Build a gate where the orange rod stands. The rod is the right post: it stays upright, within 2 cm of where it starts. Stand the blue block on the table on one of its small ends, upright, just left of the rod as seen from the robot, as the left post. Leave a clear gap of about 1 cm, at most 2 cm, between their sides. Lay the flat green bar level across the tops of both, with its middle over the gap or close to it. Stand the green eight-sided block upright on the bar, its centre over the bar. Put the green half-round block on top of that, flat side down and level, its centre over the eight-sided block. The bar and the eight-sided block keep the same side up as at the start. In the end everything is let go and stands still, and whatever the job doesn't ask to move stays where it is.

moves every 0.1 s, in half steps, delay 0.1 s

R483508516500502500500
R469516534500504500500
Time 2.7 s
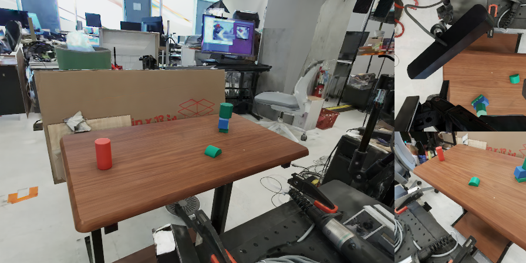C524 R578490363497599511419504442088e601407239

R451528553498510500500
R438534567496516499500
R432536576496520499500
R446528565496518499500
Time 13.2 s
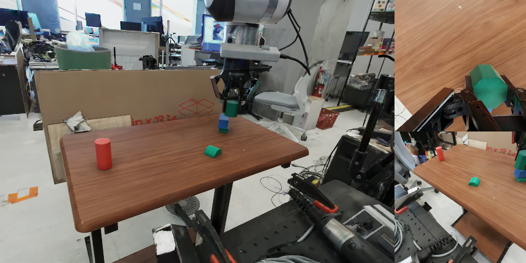C524 R530552404501600498400501498038e559421311

R523532402505522503490
R519524425505518503490
R513526443505516503490
R509526459505516503490
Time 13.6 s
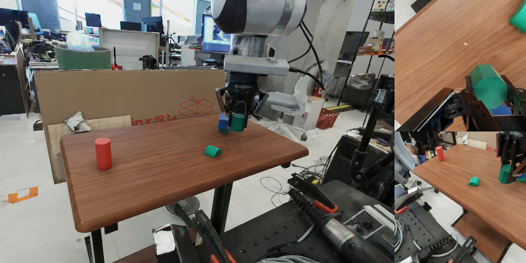C524 R533557392502600498400502506038e560417307

R505528468505514503490
R504528474505512503490
R502524481505512503490
R499518488505510505490
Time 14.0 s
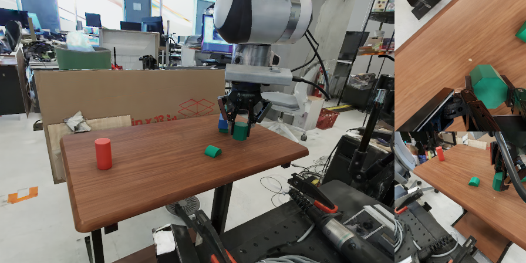C524 R535561387502600498400502509038e560417306

R496518493505510505490
R495520497505508505490
R495524497505508503490
R494528499503508503490
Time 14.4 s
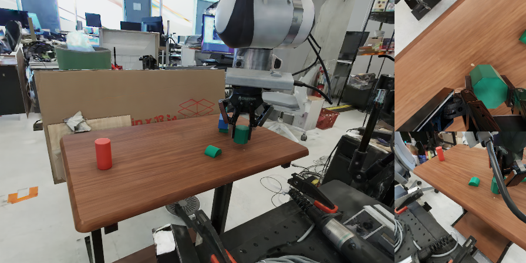C524 R535563386502600499401502510038e560417306

R494530499503508503490
R492524502503508505490
R491520504503506505490
R491514504503506505490
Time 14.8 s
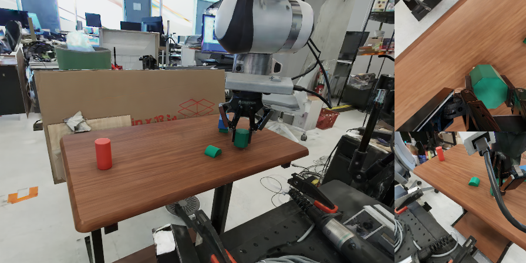C524 R536565386502600498401502511038e559418307

R491512504503506505490
R491510504503506505490
R491510504503506505490
R492510502503504503490
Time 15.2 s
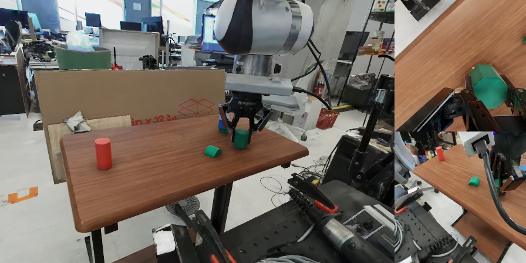C524 R535566386501600499401502512038e559418308

R494508499
R498504499
hold
hold
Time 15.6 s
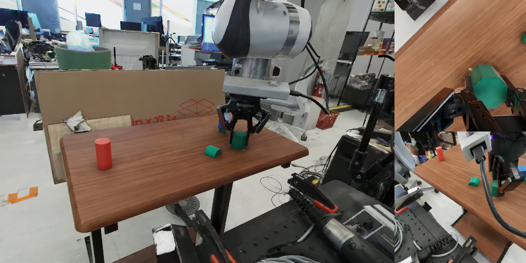C524 R534567386500600500401500514038e559419308

hold
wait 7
R500498498500500500537
R500498498500500500537
R500498498500500500537
